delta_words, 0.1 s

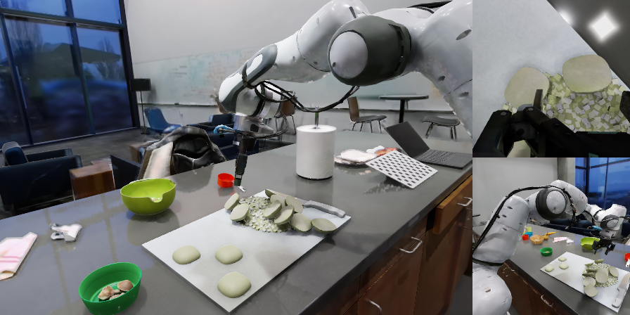R -11 319 877, -22 96 -15, 0 16 99, 81. Camera 429, -1 26 97, 100 4 0

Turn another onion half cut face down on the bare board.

R right 1 down 1 away 14 tipaway 1 cw 1 tipright 3 open 1
